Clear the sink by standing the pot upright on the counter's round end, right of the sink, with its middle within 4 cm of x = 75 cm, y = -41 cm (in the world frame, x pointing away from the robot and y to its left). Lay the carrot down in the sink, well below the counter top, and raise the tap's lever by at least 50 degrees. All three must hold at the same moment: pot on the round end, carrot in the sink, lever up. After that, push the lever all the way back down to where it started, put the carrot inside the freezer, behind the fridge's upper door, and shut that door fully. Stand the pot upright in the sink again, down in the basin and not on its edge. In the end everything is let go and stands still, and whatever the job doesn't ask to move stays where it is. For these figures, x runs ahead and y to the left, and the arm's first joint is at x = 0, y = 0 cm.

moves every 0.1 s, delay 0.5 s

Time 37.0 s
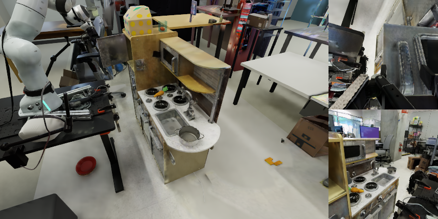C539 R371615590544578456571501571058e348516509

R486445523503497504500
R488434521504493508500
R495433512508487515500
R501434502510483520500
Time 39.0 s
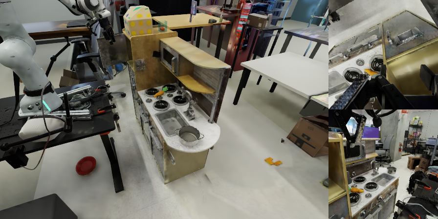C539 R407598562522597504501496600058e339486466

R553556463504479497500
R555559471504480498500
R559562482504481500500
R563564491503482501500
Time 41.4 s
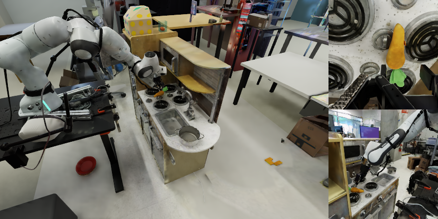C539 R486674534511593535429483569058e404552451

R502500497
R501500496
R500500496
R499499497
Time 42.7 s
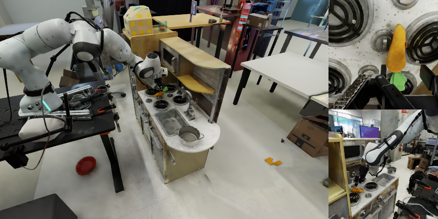C539 R487677535509594534429482568058e404554454

hold
hold
hold
hold
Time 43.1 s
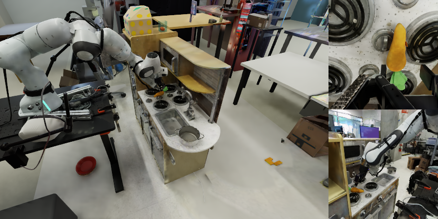C539 R487677535509594534429482568058e404554454

R504518507500499499500
R507537513500497499500
R509545517500497499500
R511548520
R511541517
R512531512
R512520507
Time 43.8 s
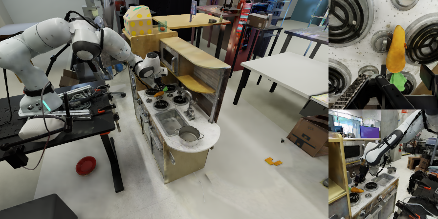C539 R486678535508594533428482568058e404556455

R512513504
R510509502501500500460
R507508502500500500460
R505508502500500501460
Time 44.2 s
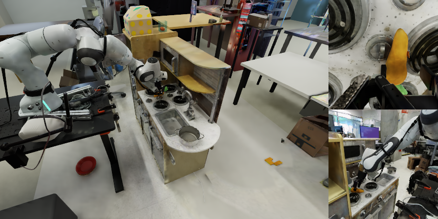C539 R486689540508594534427483566058e404564459

R504509503500500501460
R504508503500500501466
R503506503501500501472
R502504502501500501472
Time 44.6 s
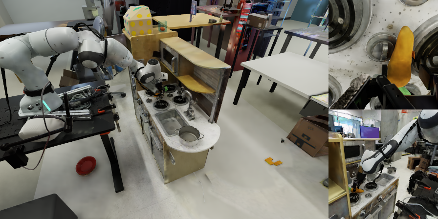C539 R488690540509594534427483566044e404567460

R500503501501500501472
R499503500
R499503499
R499503499
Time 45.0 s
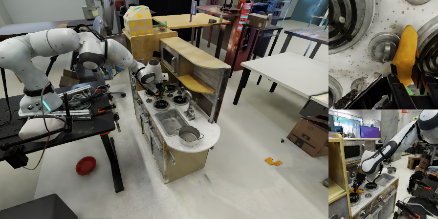C539 R489691541509594533427483566029e404569461

R499503499
R499481499
R498460499
R500448489499505500490
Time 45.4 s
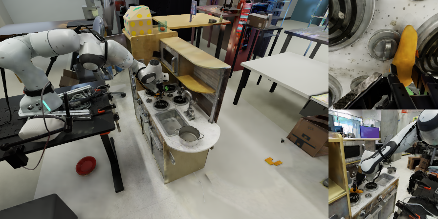C539 R489691541508594534427483566029e404569461

R500441478498510499490
R500452458495520499490
R501466441493528497490
R501480428492534495490
R501487423491537494490
R501488423491538494490e483446525
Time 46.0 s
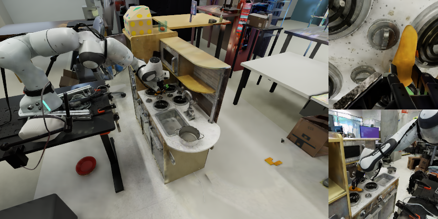C539 R492683542510593535428483568028e404564460

R502486424492539494490
R503483426493540493490
R504483426494541493490
R504484425494541493490
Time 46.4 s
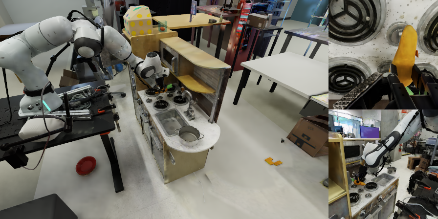C539 R495678527522595523450490586028e403552461

R504486423495541493490
R504488423495541492490
R504491421495541492490
R504496423494540493490
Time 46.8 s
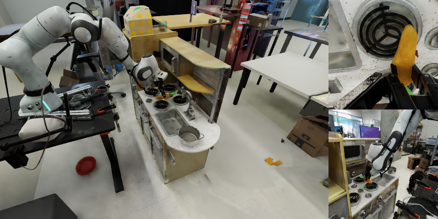C539 R499678507532595504484502599028e399544470

R505503425494539494490
R507513432495533495490
R512522438496529495490
R515535447497522496490
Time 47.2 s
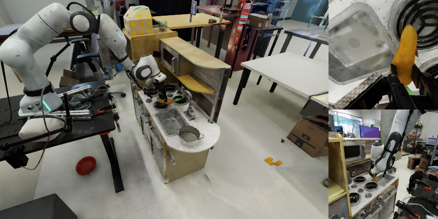C539 R502675488537591484521509597028e395542480

R518544453498517496490
R520554460499511497490
R522559462500508497490
R524561464500507498490
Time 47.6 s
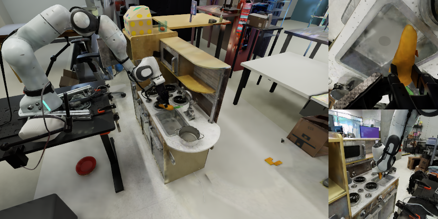C539 R504677472533589467551513585028e394547484

R525561465501507498490
R520549472502506498490
R516537477502506497490
R512521480502506497490
